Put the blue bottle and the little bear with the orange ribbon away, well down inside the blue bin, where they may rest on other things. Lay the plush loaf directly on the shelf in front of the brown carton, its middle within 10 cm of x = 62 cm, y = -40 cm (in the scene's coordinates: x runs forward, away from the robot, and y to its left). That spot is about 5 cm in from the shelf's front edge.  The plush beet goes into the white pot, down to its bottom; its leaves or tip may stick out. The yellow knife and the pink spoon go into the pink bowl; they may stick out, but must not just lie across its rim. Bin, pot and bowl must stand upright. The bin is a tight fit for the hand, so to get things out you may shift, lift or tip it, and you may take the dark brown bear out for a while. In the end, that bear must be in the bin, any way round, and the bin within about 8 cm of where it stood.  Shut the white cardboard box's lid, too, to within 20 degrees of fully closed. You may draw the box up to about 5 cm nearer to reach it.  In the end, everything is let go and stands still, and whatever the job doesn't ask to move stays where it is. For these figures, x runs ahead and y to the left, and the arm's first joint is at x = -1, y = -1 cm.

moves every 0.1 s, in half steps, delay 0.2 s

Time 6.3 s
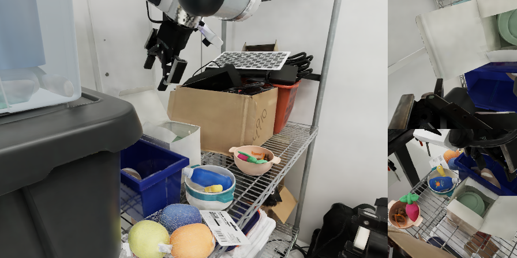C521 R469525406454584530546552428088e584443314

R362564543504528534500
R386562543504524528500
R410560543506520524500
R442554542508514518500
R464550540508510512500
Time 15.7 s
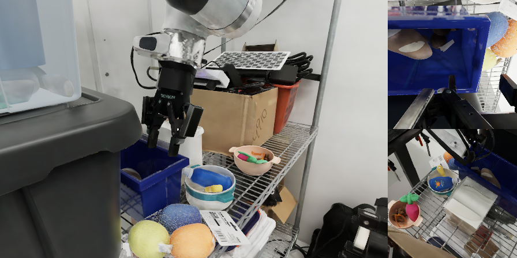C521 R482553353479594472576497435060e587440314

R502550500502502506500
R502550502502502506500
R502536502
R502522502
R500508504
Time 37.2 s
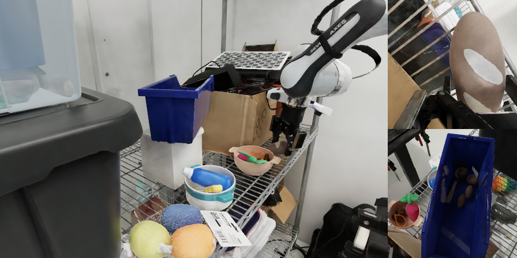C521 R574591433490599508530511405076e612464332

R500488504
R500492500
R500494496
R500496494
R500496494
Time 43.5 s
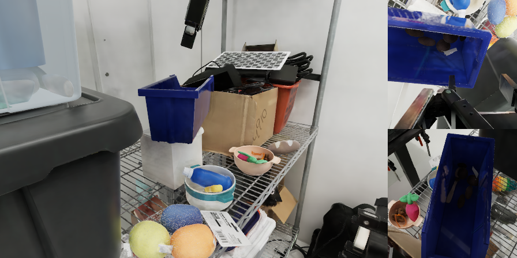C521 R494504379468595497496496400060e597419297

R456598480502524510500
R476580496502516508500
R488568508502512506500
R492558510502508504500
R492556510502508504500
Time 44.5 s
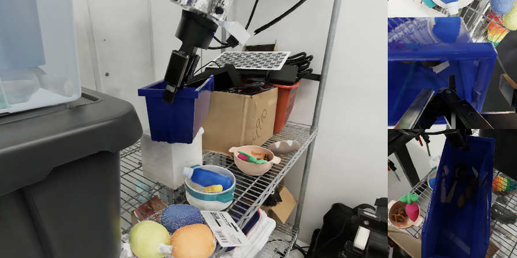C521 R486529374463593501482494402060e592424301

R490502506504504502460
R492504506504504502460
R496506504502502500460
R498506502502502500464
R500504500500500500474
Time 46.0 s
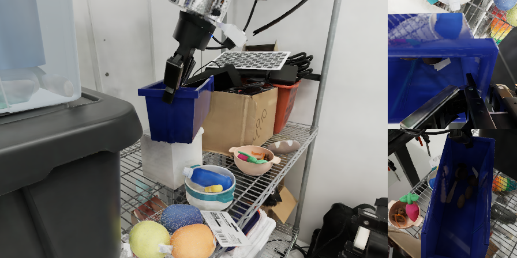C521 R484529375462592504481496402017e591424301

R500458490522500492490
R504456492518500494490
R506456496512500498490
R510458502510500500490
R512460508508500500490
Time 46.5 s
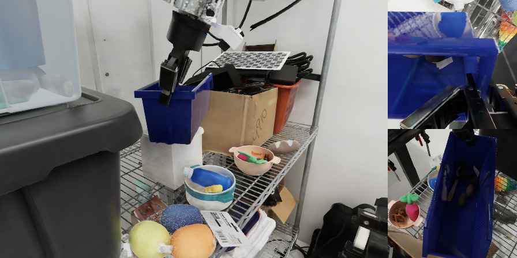C521 R482529373465593511481505402017e590423299

R510462510508500500490
R508462508508500500490
R504466504506498500490
R504476498
R502488496
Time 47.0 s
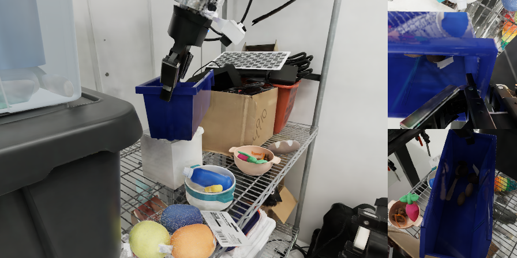C521 R483526374465593514480507402017e590421297

hold
R502506500
R500508502
R498506502
R496502502
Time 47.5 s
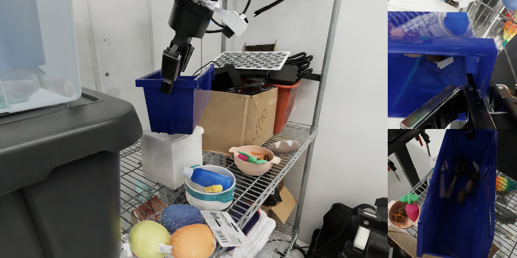C521 R484524373465592515481509402017e591420295

R494502502
R494502502
R494502502
R494502502
R494502502
R494500502
R494500502
R496498502
hold
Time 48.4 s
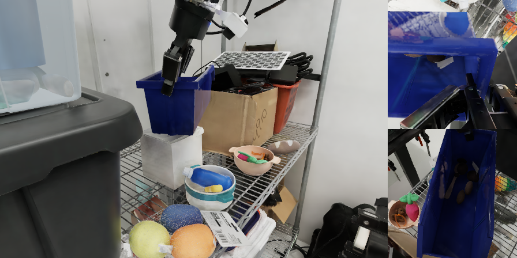C521 R484524373465593515481509402017e591420295

hold
R502476502488502502490
R504454506476502506490
R506428514466502508490
R508410524460500510490
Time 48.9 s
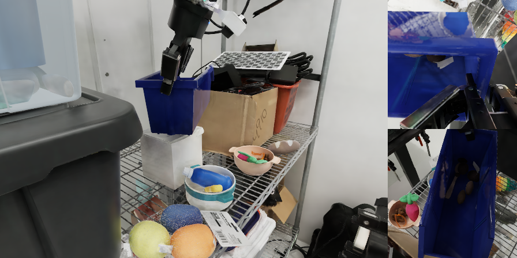C521 R484523373465593512481506402017e591420296

R508404528458500512490
R504406528456502512490
R500412526456502514490
R496414524454502514490
R492424522458502512490
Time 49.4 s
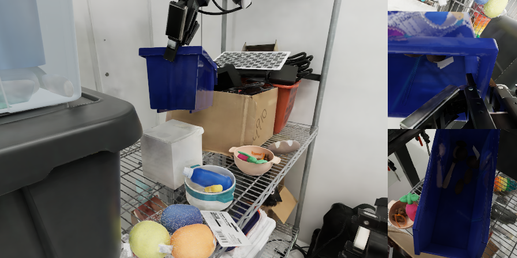C521 R486506376461592489481481404017e595421300

R490430524460502512490
R488456520472502510490
R486476514482504506490
R486492508488506504490
R488498500490506502490
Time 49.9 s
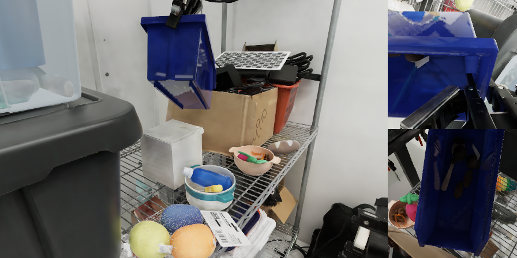C521 R488493379457585470484460410017e595428308

R490498498492506500490
R494496498494506500490
R496496498496506500490
hold
hold
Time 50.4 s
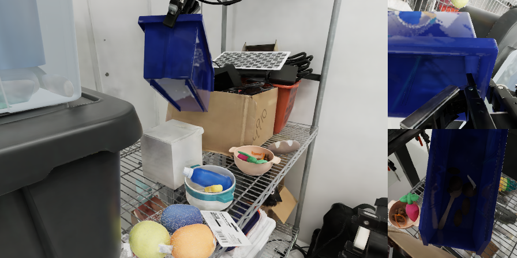C521 R486492380456584468483457411017e594431310

hold
hold
hold
R494526488512502498490
R484550476524502494490
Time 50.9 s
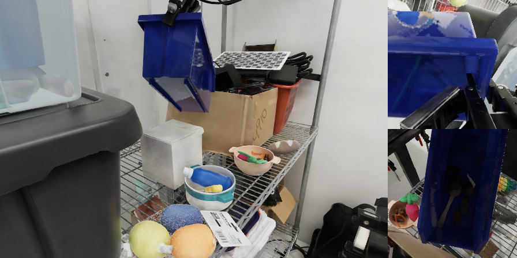C521 R486492380455583467482456412017e594431310

R476582462540506490490
R478602448552506484490
R484610440560506480490
R494608438562508478490
R502600450562508478490
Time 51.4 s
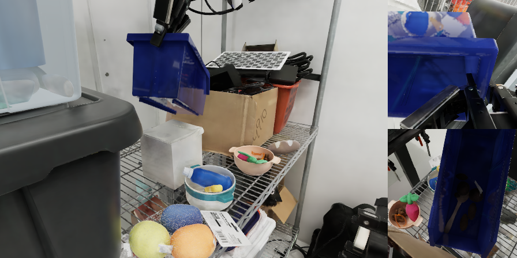C521 R478503376455587481478469408017e592427305

R506592462558510480490
R508578478548508484490
R508566492540506488490
R512544502528504494490
R514530512520502496490
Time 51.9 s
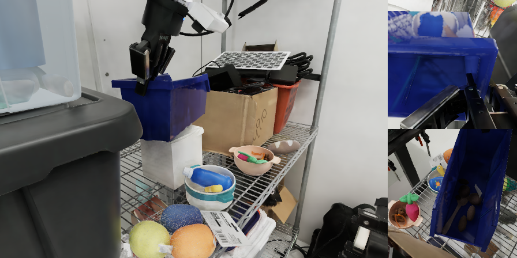C521 R472524366465593510471500404017e586423296

R514524514516498498490
R514524516512498498490
R512522512510496498490
R512520508510496498490
R512518506508496498533
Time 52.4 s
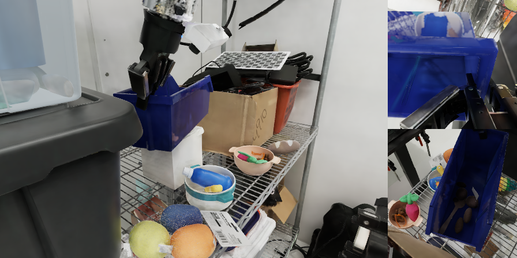C521 R473530366467593518469507405017e583424295

R512518506508496498533
R512518504508496498532
R512518504508496496523
R510516500506498496513
R506510496
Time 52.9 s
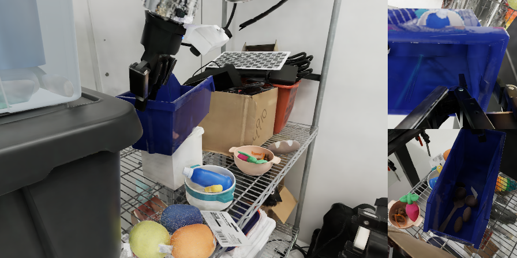C521 R473530367467592519469509405041e583424295

R502504496
hold
hold
R502496502
R502496500
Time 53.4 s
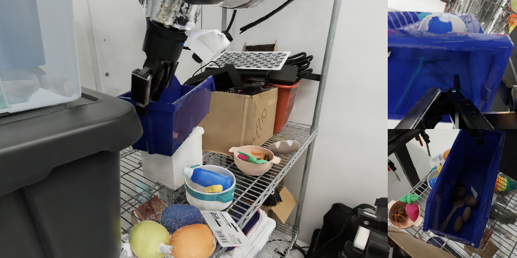C521 R474533367468592521470511405050e582424294

hold
hold
hold
hold
hold
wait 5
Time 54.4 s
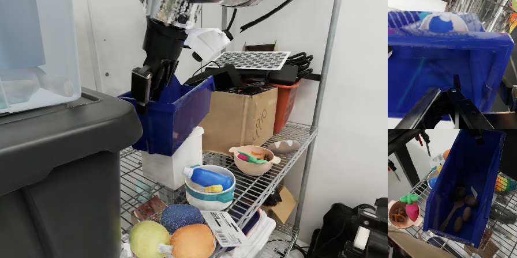C521 R474532367468592521470511405050e582424294

R502502490496500500492
R502504484494502502492
R500504476490502502486
R500502472488504502492
R500500478488502502460
R504498486490502502466
R506498492492502500470
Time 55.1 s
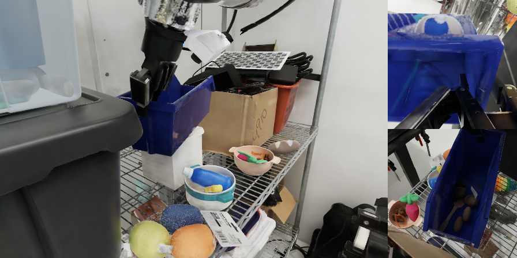C521 R473533365468593520469509405032e582424294

R506498494494500500480
R506498494494500500483
R506498494494500500483
R506500494494500500483
R504500494
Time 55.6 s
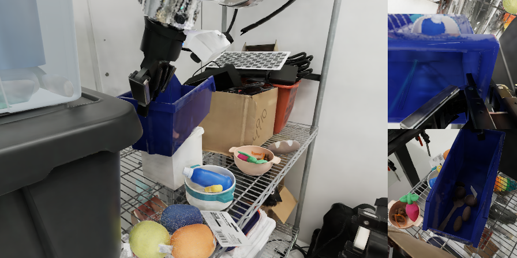C521 R473532364467593518468507406017e583424294

R502502496
R502504496
R500504498
R498498500
R496490502
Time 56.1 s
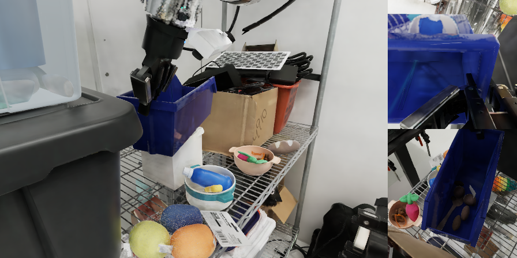C521 R474532363467593516468505405017e583423294

R492490508
R488490514
R486496518
R484502520
R484502520
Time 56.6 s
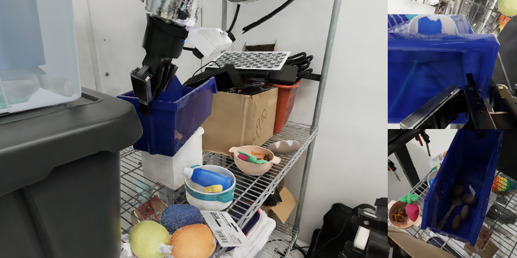C521 R474532363468593516468505405017e584423294

R484502520
R484502520502500502533
R484502520502500502533
R484502518502500502533
R488504514502500500523
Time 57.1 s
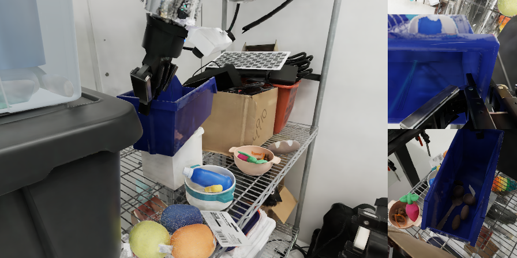C521 R474532363468593515468505405021e583423294

R492504510502500500513
R496502504
hold
hold
R502498498
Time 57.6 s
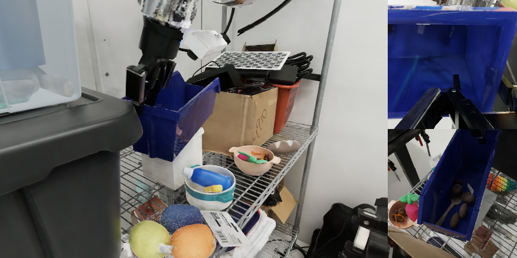C521 R472532366467593516468504405050e582425296

R502498498
R502498498
R502498498
R502496498
R504496500
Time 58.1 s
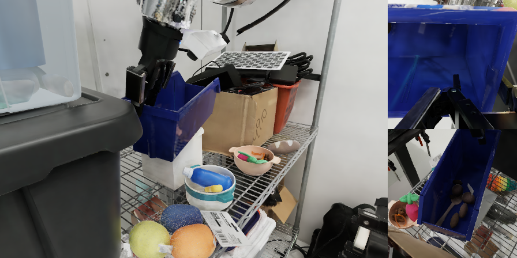C521 R472532366467593516469505405050e582425296

R504496500
R504496500
R502496498
R502498498
hold
R502500496
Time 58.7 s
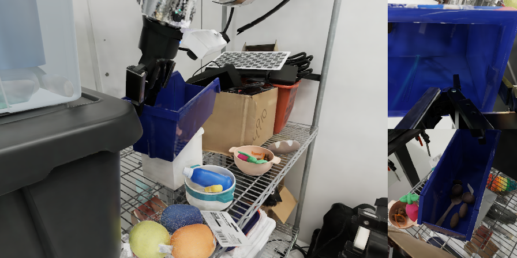C521 R472532366467593516468505405050e582425295

R502502496
R502502496
R504502498
R504500498
hold
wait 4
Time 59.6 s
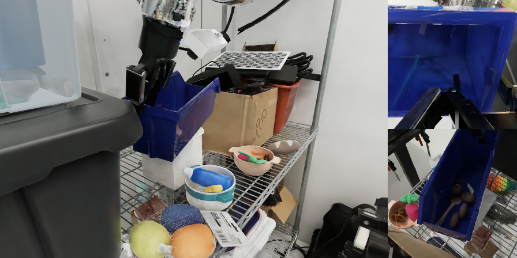C521 R472532365467593516468505405050e582425295

hold
R498504498502500500491
R496506494506502500491
R494508490508502498484
R492508488510502500491
R490506488510502500483
R492506490510504500491
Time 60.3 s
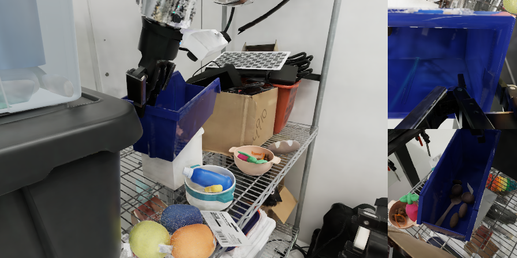C521 R472533364469593518467508406035e582424294

R494504496508502500471
R494502498506502502479
R494500502504500504481
R496498502504500504483
R496498502504500502483
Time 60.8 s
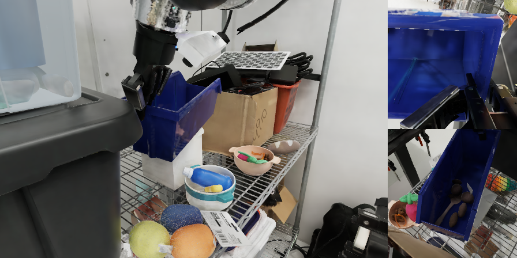C521 R472534363470593522466512407017e580424292

R494498502504500502483
R494498504
R496498504
R496498504
R496498504
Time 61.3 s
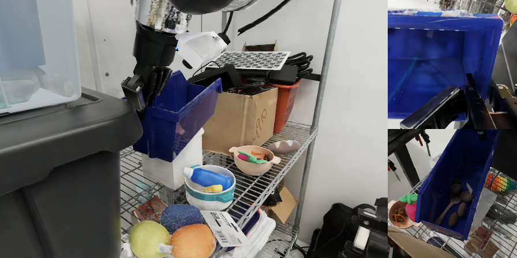C521 R472534362470592524465512407017e580424291

R494484508
R492472510
R490460514
R488448518
R486444522
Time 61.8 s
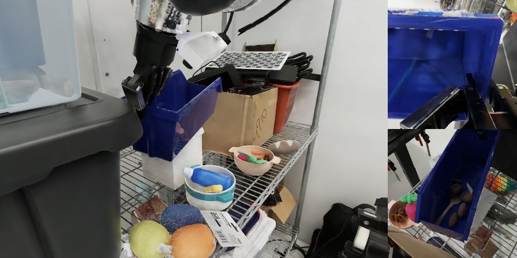C521 R471533363469592524465513407017e580424291

R486446524
R484458528
R480470532
R482480526496496496490
R484490518496496496490
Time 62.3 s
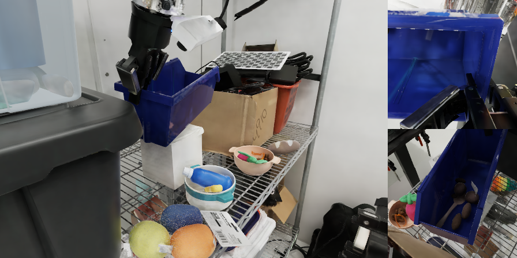C521 R469526367468591527464514408017e580423291

R486498512496496498490
R488500508496496498490
R490500506496496498490
R490498506496496498490
R490496506496496498490
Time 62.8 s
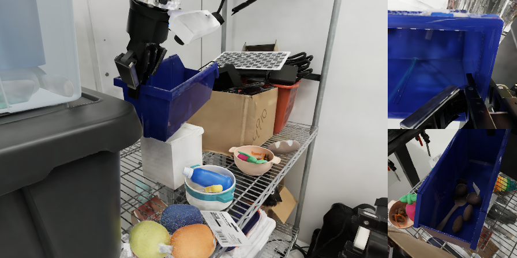C521 R468525369469591527464515408017e580424291

R492496502
R494498500
hold
hold
hold
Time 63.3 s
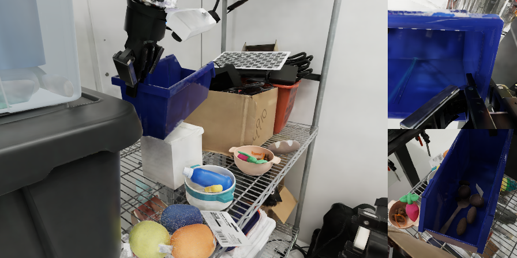C521 R467524370470592525466514407017e579425293

hold
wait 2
R508514498492498494490
R514530498486494490490
R512536502486494488490
R508540506488494490490
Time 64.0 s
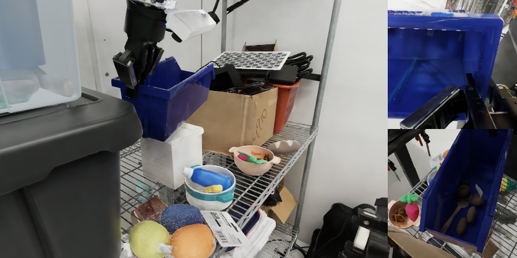C521 R468525369471593523467512406017e579426293

R500536508492496494490
R492532504496498496490
R490520504
R492510502
R494506500
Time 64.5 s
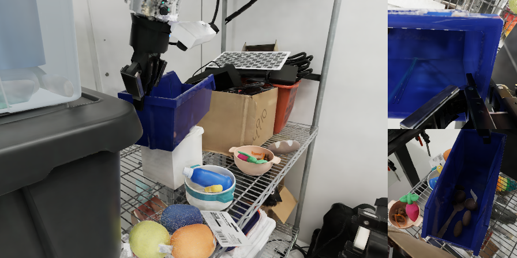C521 R470532369476596516470508405017e578429296

R496506500
R496506500
R496506500
R496506500
R496506500
R496506500
R498504500
R498504500
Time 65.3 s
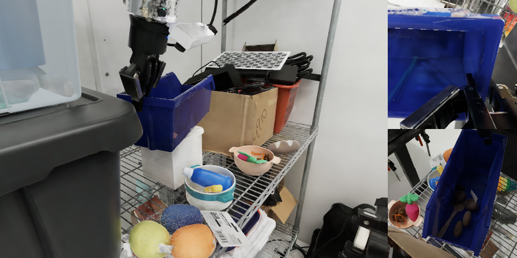C521 R469532369476596515470508405017e578430297

R500504500
R502504500
R502504502
R504504502
R504502502
R504502502
R504502502
R504502502
R504502502500500500533
R504502502500500500533
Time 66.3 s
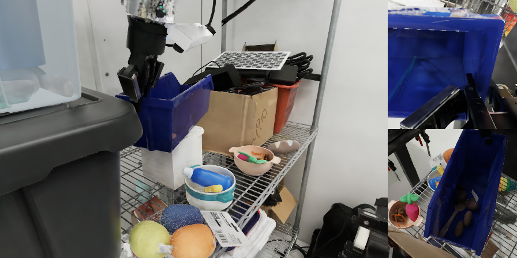C521 R469532369476596516471508405017e577430297

R504502502500500500532
R500500498500502500523
R498498496498500500514
R496496496
R498496496
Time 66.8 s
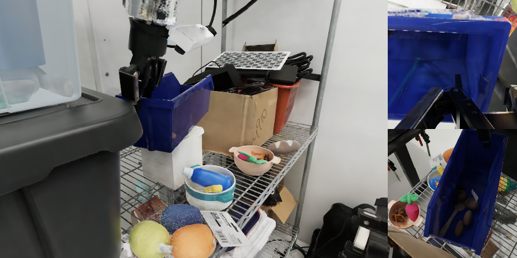C521 R469533370476596516471509405048e577430297

R498498496
R498498494
R498500494
R500500496
hold
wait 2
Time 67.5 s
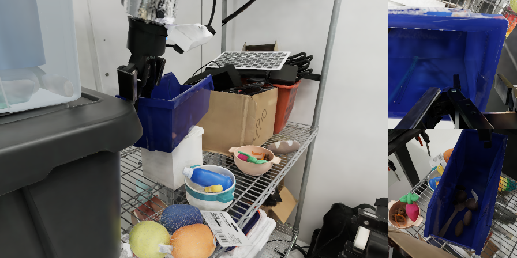C521 R469532369476596516471508405050e577430297

hold
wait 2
R512472496
R522444492
R540418500
R556400506
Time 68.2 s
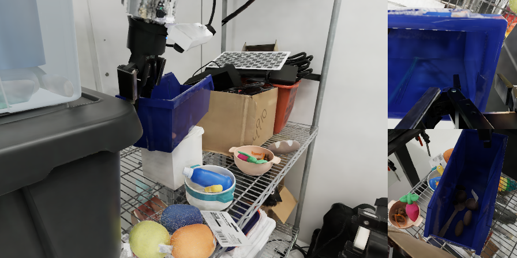C521 R469532369476596515471508405050e578430297

R570416542
R580442575500498494500
R565466598490500480500
R539482602486500474500
R509488586486500476500
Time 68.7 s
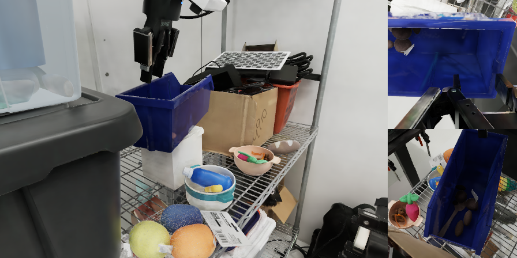C521 R478517377478596515469507405050e582426296

R485496578486500476506
R476504568490500478506
R476506558494498480500
R472502552502498488500
R470486548510498496500
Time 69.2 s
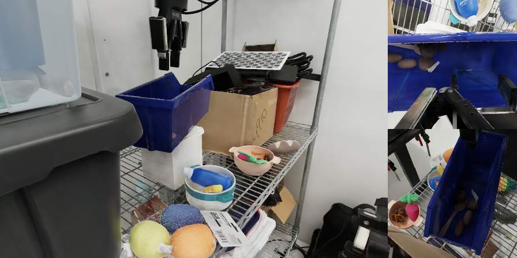C521 R485515388495600501468500405056e577438305

R480482534510498498500
R490488524510496498500
R494494518508496496500
R498498514508496496500
R496502510506496496500
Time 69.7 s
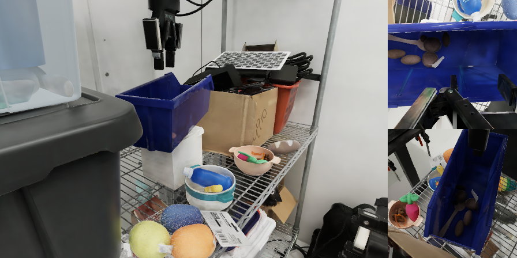C521 R481514392496600500467499406056e571451309

R498502506504498498500
hold
hold
R504498502
hold
